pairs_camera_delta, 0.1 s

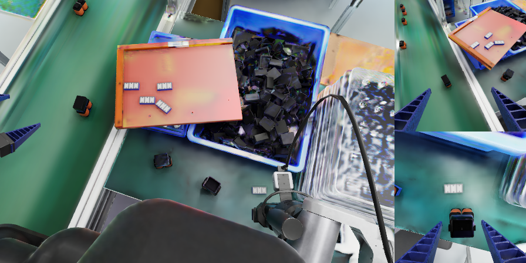R 205 214 734, 0 7 100, 100 0 0, 70. L -381 -44 574, 51 -39 76, 77 61 -20, 103. Camera 835, 0 -32 -95

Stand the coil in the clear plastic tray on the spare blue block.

R: position x=+0 y=+12 z=+23 rotation rx=+0.1 ry=+0.1 rz=+0.3 grip=+1
